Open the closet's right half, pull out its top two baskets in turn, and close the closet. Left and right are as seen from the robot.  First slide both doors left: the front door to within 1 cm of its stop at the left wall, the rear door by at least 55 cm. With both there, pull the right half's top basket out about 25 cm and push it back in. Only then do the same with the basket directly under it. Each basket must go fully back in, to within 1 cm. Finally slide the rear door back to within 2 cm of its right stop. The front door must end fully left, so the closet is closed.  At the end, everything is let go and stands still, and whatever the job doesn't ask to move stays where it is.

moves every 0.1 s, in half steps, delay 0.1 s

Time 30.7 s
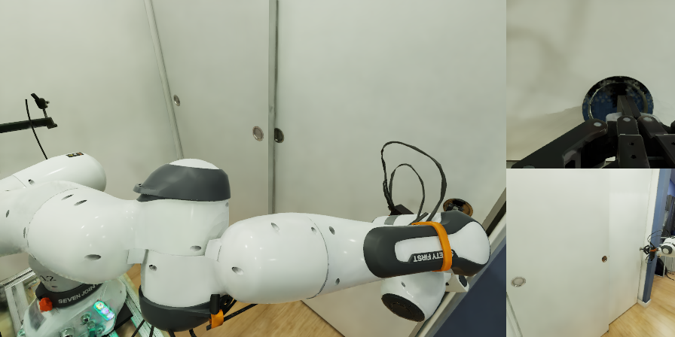C534 R626614375571500570500400500000e476567311

R513508507
R508508508
R506508508
R502506507
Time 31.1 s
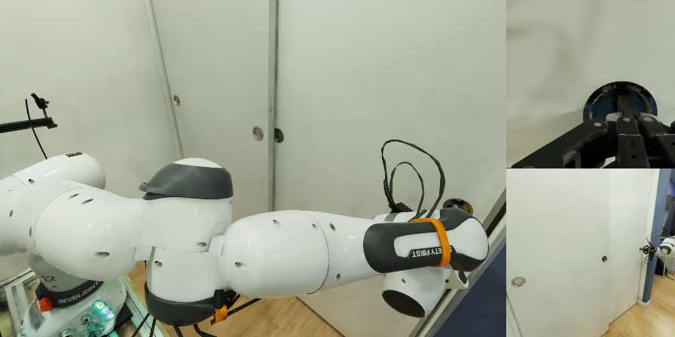C534 R627614376571500570500400500000e477568313

R498506506
R496506507
R494506509
R491506510
R489504511
R488504515
R489504518
R490504520
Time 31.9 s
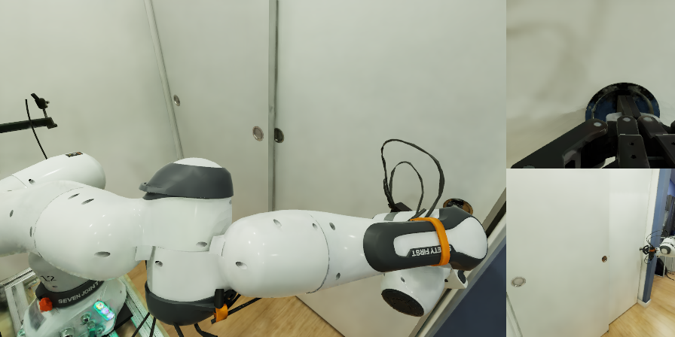C534 R627614377571501570501400500000e477568313

R489504524
R490504522
R489504524
R489504524
R489504524
R489504524
R489504524
R489504524
R489504524
R489504524
R489504524
R489504524
R489504524
R489504524
R488504524
R486504523
R481504524
R479504525
R476502527
R476502527
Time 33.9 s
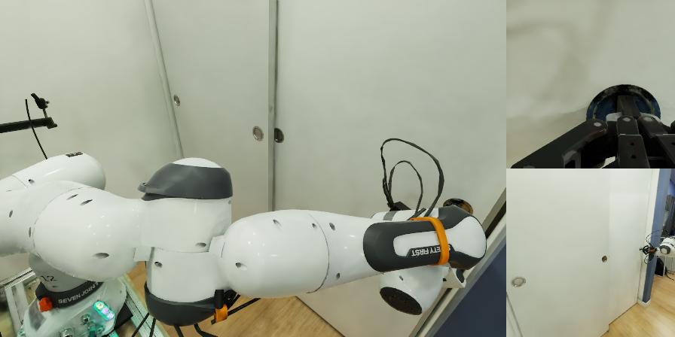C534 R626615377572501570501400501000e476567313

R480500530
R484500531
R478500538
R469500546
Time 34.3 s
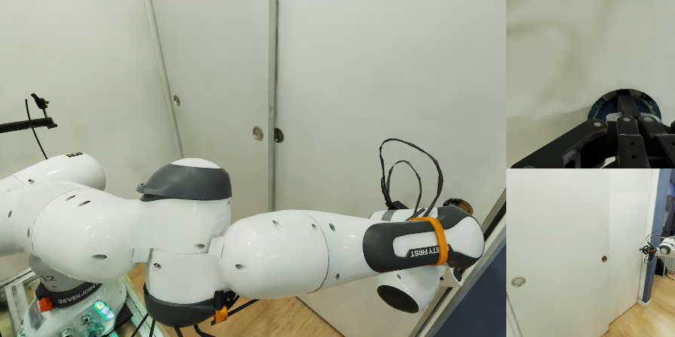C534 R626615378572501569501400501000e476567312

R458500557
R446500571
R431500589502492499500
R416500604502490499500
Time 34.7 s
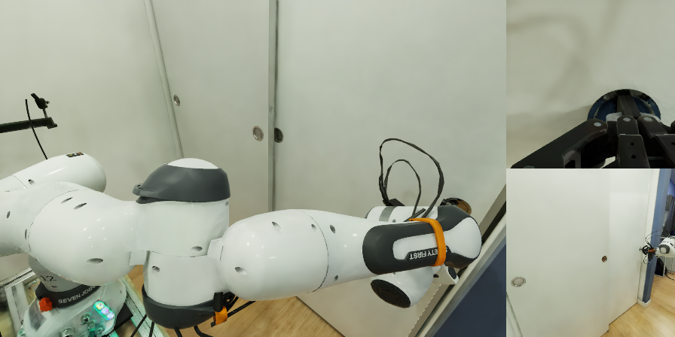C534 R625615379574502567501400501000e476567311

R405500617502490499500
R395500629503488497500e485508463
R410500615503488497500e489510472
R423500602503488497500
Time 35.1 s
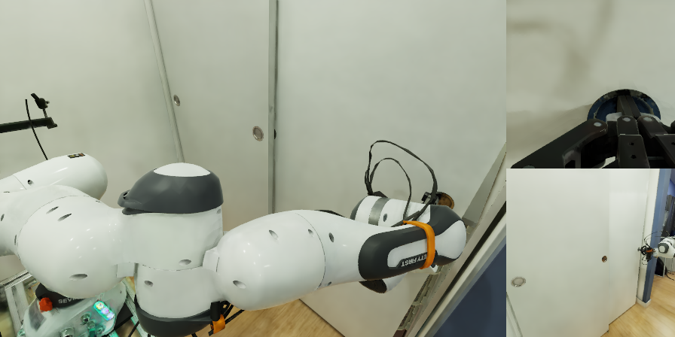C534 R616615387574502567501400501000e474566307

R421500603502490499500
R418500606502492499500
R415500608502492499500
R407500618502492499500
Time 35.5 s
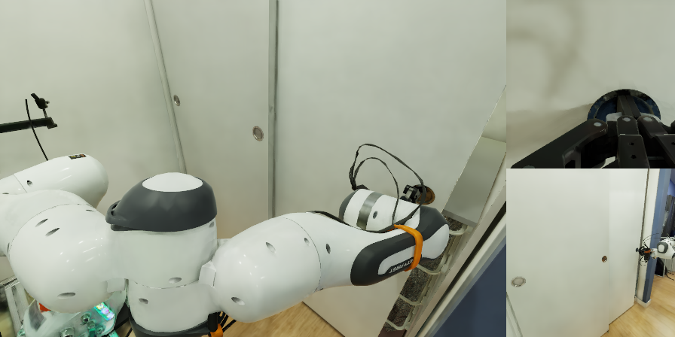C534 R609615394574502567501400501000e473567303

R400500627502492499500
R395500631502490499500e499498498
R412500613502490499500e501490504
R409498617501490498500
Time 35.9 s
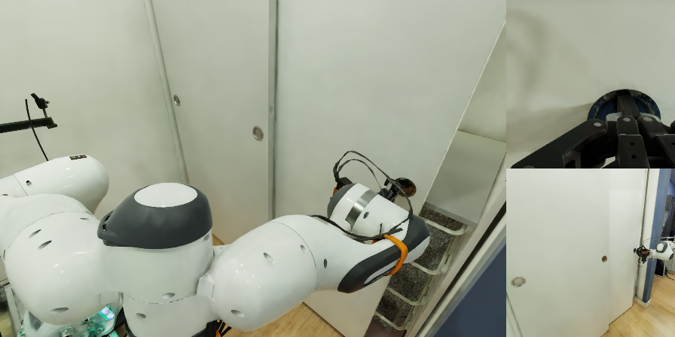C534 R602615402574501567501400500000e472569301

R409498617501490498500
R407498618501492498500
R403498623501492496500
R400498627499492496500
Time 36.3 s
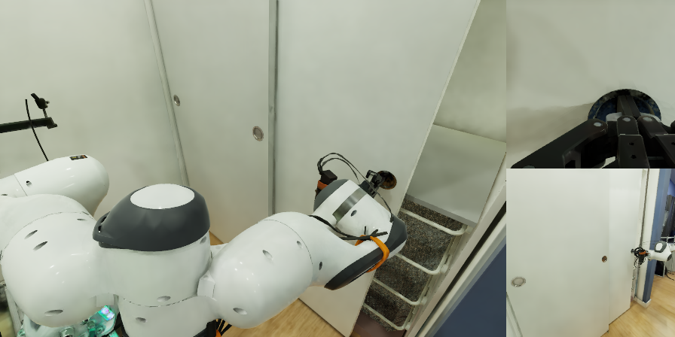C534 R593615411573501568502400500000e471568301

R400498629499492496500e513460530
R398498628499494498500
R400498629497494497500
R403498625497494497500
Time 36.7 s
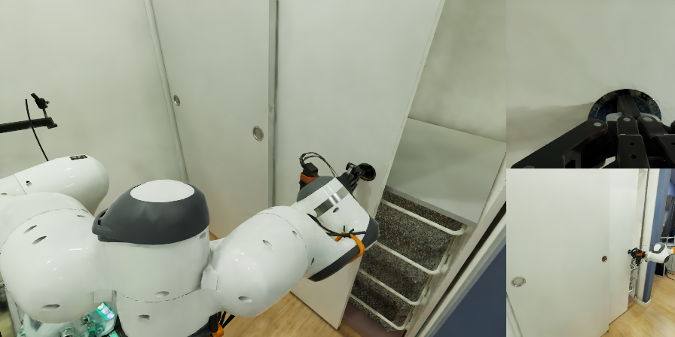C534 R582615422573500568502400498000e471567301

R405498624497494497500
R408498620495496497500
R411496617495496497500
R414496614495498497500
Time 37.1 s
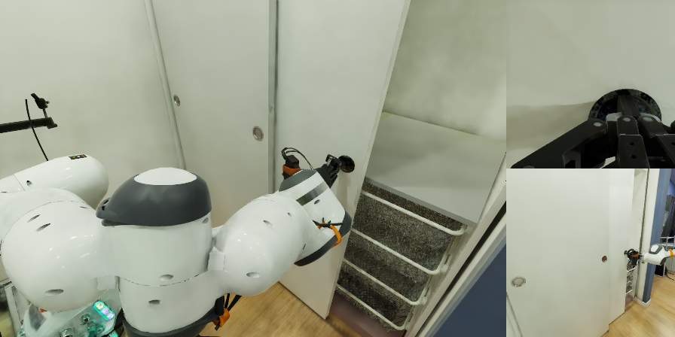C534 R570615434572500570502400498000e472564303

R416496612497498497500
R419496609
R420496607
R422496608495500495500
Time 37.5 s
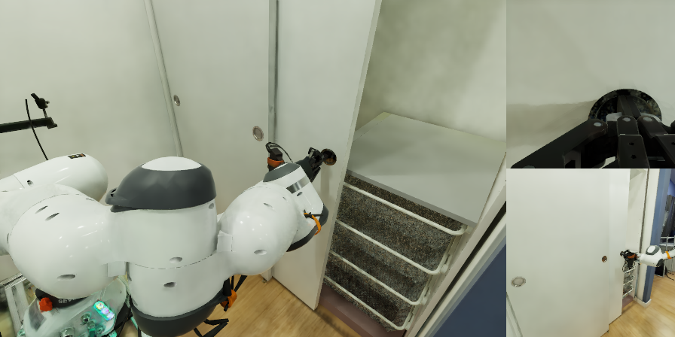C534 R559615445571500570502400498000e474563307

R425496604495500495500
R425496602495502497500
R427496603
R438496591
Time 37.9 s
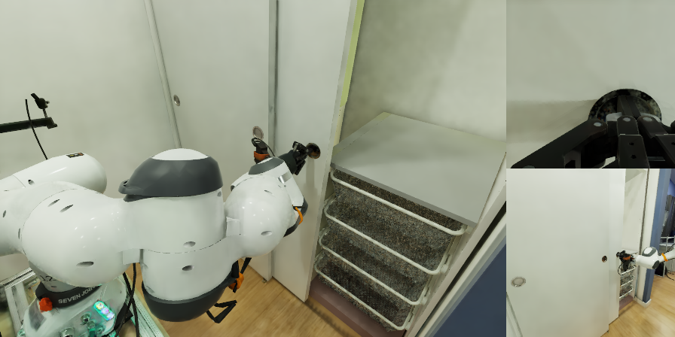C534 R548615456571500571502400498000e476563311

R439496589
R441496588
R459496570495502497500
R464496567495502497500
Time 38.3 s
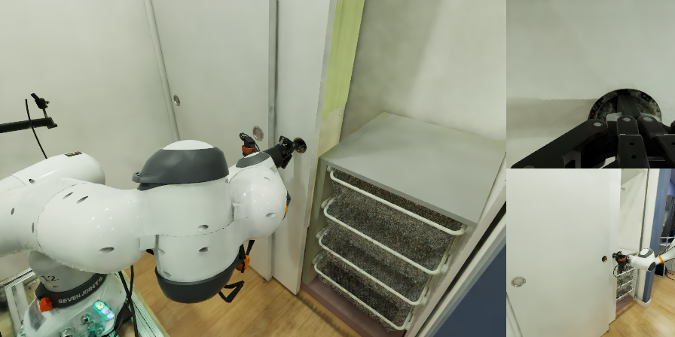C534 R538615467570500571502400498000e477563317

R470494560497504497500
R478494550497506497500
R484494545497506495500
R487494542497506495500
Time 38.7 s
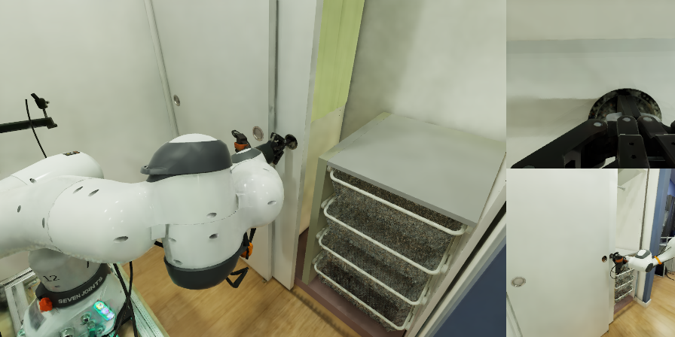C534 R531615474569500572502400499000e479563322

R490494539497506497500
R495494536497506497500
R498494532497506497500
R498494532497506497500
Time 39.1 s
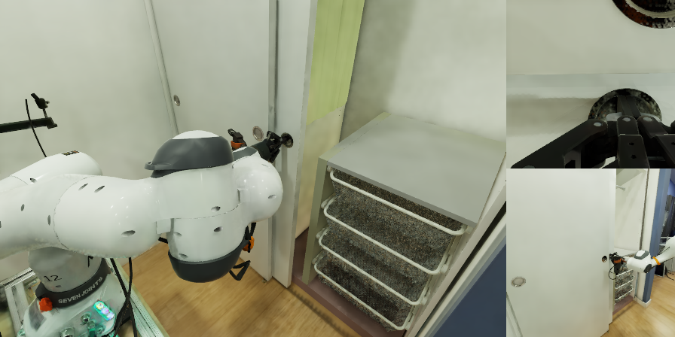C534 R528615477569500572501400499000e479563324

R498494532497506497500
R500494531497508497500
R501494529497506497500
R501494529497506497500
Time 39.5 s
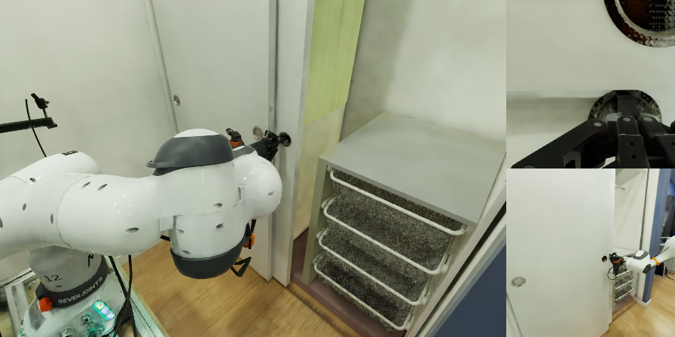C534 R527615478569500572501400499000e479563326

R503494526497506497500
R506494522497506497500
R509494521499506498500
R509494519499506498500
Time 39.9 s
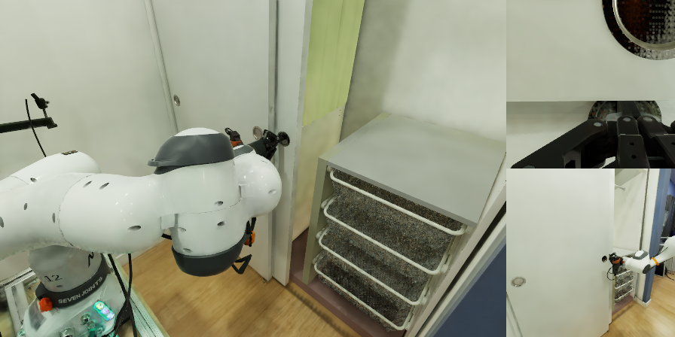C534 R525615479569500572501400499000e480563327

R511494520499508498500
R511494520499508498500
R511494520499506498500
R511494520499506498500
R511494520497506497500
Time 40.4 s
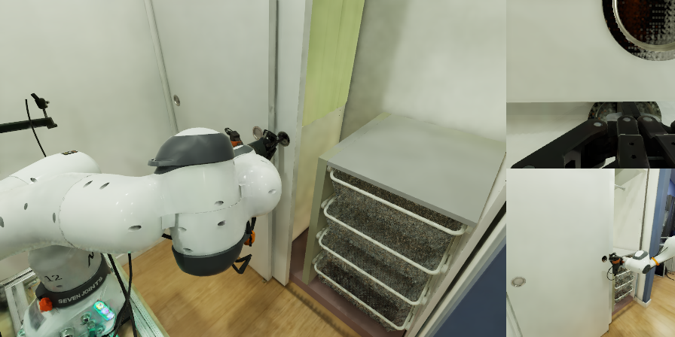C534 R525615479569500572501400499000e480563326

R511494520497506497500
R511494520497506497500
R511494520499506498500
R511494520499506498500
R504494509499506498500
R498496499499506498500
R482496475499506498500
R466498450499506498500
R464498447496506499500
R469504423494506498500
R477506407494506500500
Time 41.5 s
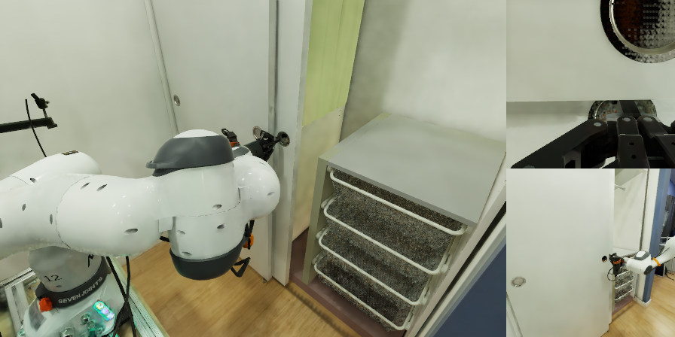C534 R522616477569500572502400499000e479563324

R506514398491506502500
R530520396488504505500
R528518418489502503500
R539524430486500505500
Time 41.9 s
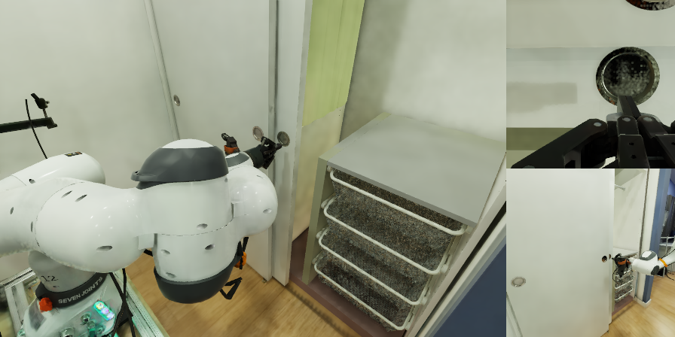C534 R525618464571504570504400501000e477562315

R546528438486500507500e483448479
R556536436485500510500e485446488
R549532447487500509500
R556534445487500511500
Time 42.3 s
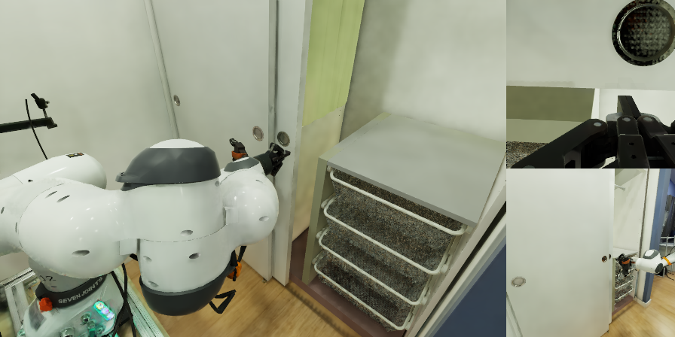C534 R533621457571509570506400506000e475559311

R561536442486500513500
R571542436485502517500
R559534443486502513500
R561536442486502515500e493450513
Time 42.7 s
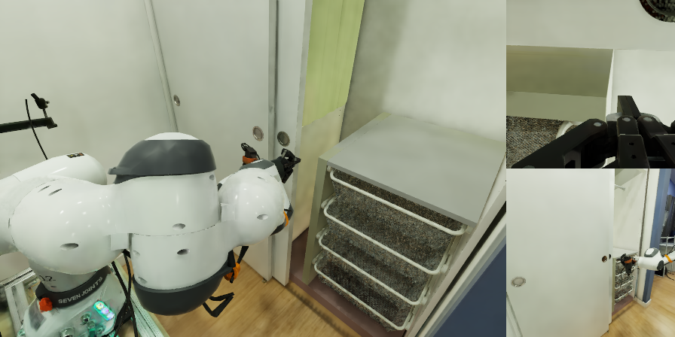C534 R540625452570514570510401510000e474556310

R563538442485502517500e494446523
R572540438483502518500
R560530452484502514500
R563528457483502516500
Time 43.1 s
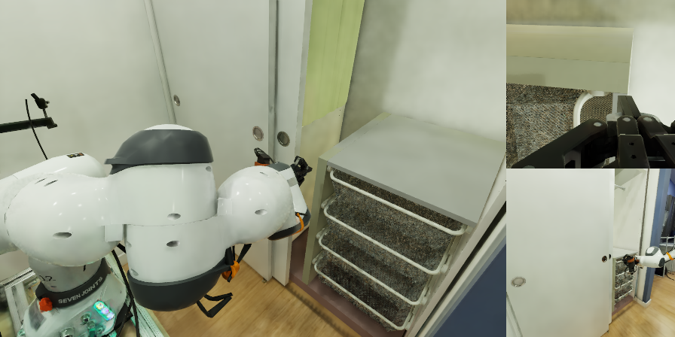C534 R550630444569522569516402515000e474554311

R567532460480502520500e502434569
R571538459480502522500e503432583
R566528464480502520500
R560514470481502516500
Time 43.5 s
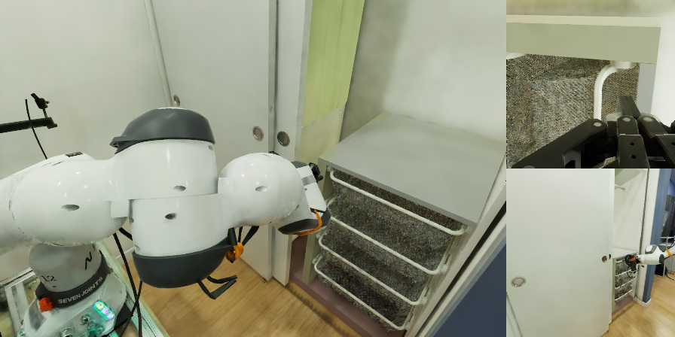C534 R560636439566533567524406523000e474549317

R553508473483502516500
R547514471483504516500e497454572
R541518470486504515500e496460569
R534516474489504511500
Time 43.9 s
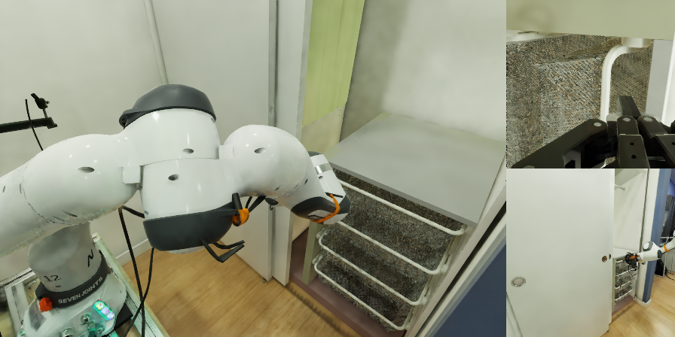C534 R567637436564542565530409529000e475545326

R527506478489502510500
R520504480492502508500e492468545
R519508476492502508500e493470544
R519510476492502506500
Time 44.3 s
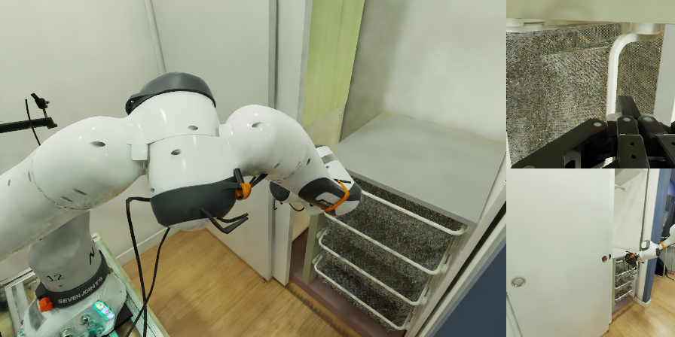C534 R569638436562545564532411532000e475543332

R518506478492502508500
R516506477492502506500
R514506477492504506500e492482529
R510508478495504505500e493482525
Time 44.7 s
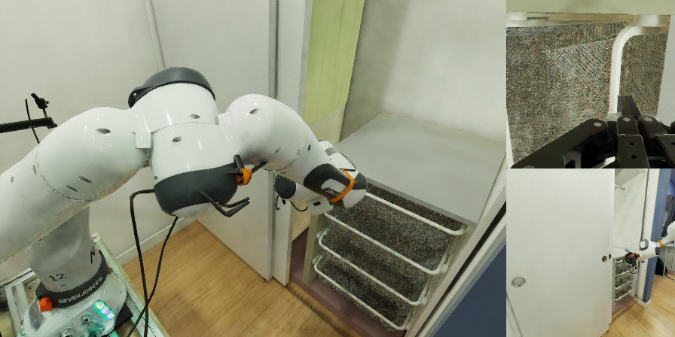C534 R572638435561548563534412534000e475542336

R505506483495502503500
R502500484
R503500482
R503502480
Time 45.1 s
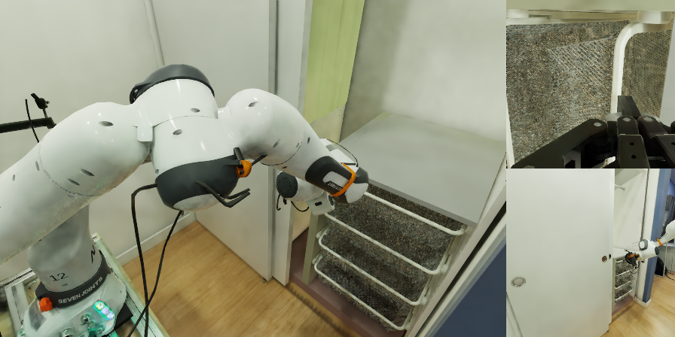C534 R572639435561548563534413534000e475541338

R500502484
R496502491
R495500497
R494502500
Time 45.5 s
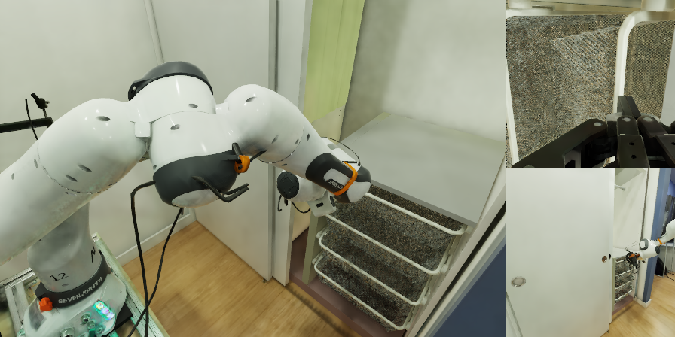C534 R573639432562550561535413535000e474540338

R494502500
R496502501
R496502499
hold
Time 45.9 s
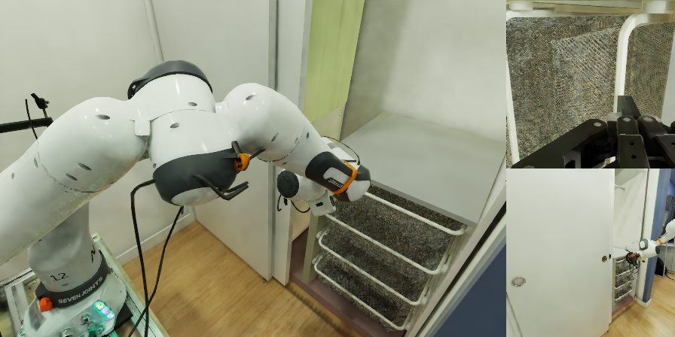C534 R573639433561550561535413536000e474540338

hold
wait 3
R502500501500502500534
R505500503500502500534
R510502509500502500532
